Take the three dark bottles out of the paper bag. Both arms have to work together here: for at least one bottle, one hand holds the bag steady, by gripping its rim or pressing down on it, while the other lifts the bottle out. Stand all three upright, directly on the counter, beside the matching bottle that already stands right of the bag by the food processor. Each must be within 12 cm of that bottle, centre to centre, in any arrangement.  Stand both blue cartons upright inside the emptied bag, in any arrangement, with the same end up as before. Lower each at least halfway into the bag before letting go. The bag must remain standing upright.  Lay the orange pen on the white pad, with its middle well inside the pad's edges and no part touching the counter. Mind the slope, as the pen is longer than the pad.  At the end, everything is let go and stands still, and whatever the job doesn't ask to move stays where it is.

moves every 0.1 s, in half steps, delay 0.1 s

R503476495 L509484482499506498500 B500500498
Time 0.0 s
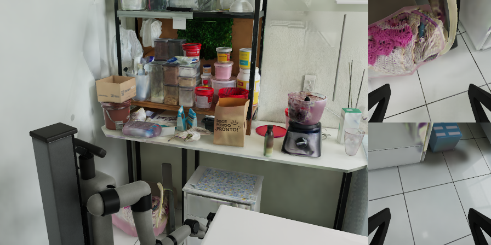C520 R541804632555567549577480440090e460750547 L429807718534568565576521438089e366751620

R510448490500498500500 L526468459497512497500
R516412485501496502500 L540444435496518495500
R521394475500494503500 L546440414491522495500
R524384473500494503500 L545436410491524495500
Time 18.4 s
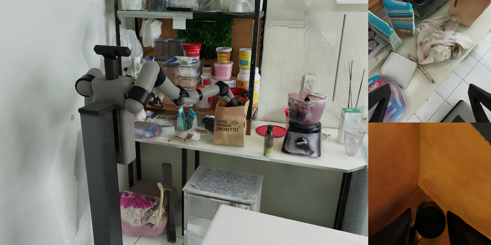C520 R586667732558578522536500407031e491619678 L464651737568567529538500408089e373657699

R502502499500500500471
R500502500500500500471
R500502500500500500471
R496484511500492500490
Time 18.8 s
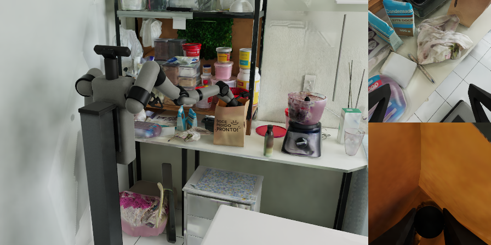C520 R586667732558578522536500407031e491619678 L464651737568567529538500408089e373657699

R494470520500484500490
R495458522500478500490
R501452513501478497490e503494501
R512442501502478495490e506500495
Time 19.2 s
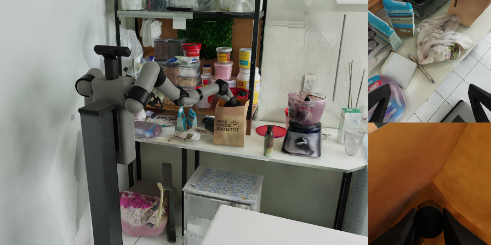C520 R583665736552580529547501412031e492620677 L464651737568567529538500408089e373657699

R510446502501478497490
R505450502501474497490
R510446489500472496490
R512440479500470496490
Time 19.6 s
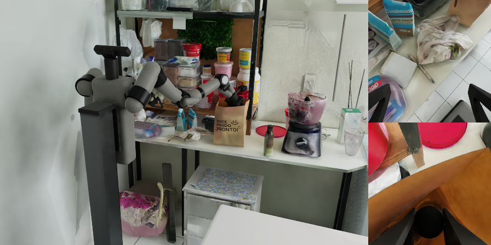C520 R582656737545580541565502424030e496623672 L464651737568567529538500408089e373657699

R513440474500466496490
R513436476502464495490
R513432476500464496490
R512430479499466494490
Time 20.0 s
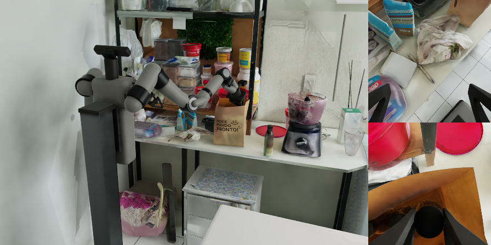C520 R582648734532580551583502444030e506624660 L464651737568567529538500408089e373657699

R510422484501464493490
R508416488504462494490
R508410490504462494490
R505388491503464492490
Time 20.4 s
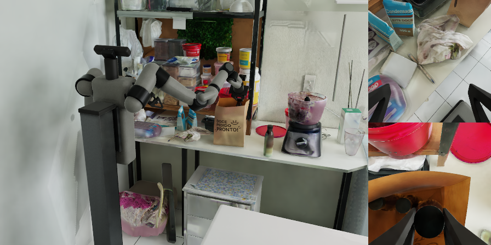C520 R580639732517580557595503469031e515614649 L464651737568567529538500408089e373657699

R499366494503466492490
R495348498504472494490
R494344501506476493490
R490346502506480493490
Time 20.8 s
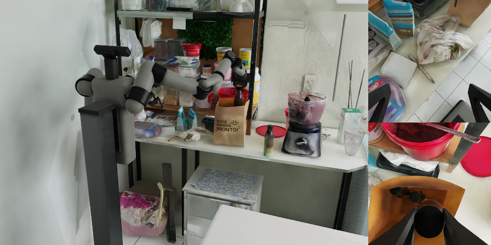C520 R577618731503580560599503490031e517597645 L464651737568567529538500408089e373657699

R488352503504482494490
R491374504505488496490
R488396508506490495490
R487440510505492496490
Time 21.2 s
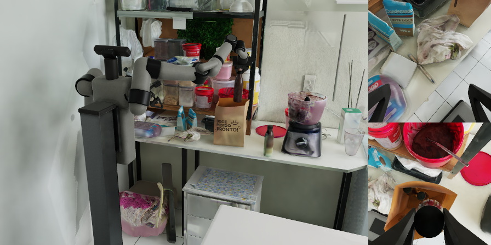C520 R576597731499579561600502499031e515583647 L464651737568567529538500408089e373657699

R493472508e491474500
R499488503e497484497
R501482502
R507474501504502494490
